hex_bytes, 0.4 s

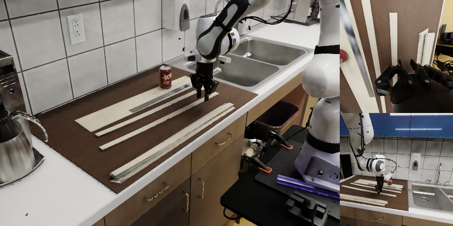R 140 639 1255, -1 100 -1, 71 0 -71, 38. Camera 881, 0 50 87, 100 0 0

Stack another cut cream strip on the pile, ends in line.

86372985E7F680581090A
